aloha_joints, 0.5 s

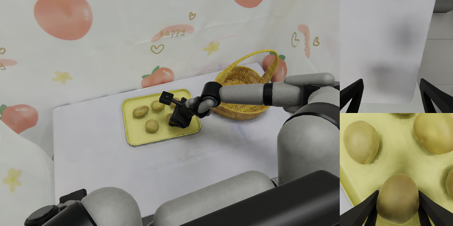R joints -45 49 -72 -107 59 37 1, 384 -66 37, 22 44 -87, 77 -63 -12, 47. L joints -53 105 -100 -136 -16 23 -35, 152 314 68, 0 0 -100, -100 0 0, 70. Camera 23 76 822, 44 -16 -88, -33 -94 0
[-0.929, 1.838, -1.746, -2.370, -0.281, 0.409, -0.603, 0.77, -0.779, 0.861, -1.263, -1.874, 1.025, 0.649, 0.009, 0.52]

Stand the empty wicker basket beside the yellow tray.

[-0.929, 1.838, -1.746, -2.370, -0.281, 0.409, -0.603, 0.77, -0.769, 0.849, -1.263, -1.856, 1.009, 0.649, -0.002, 0.70]
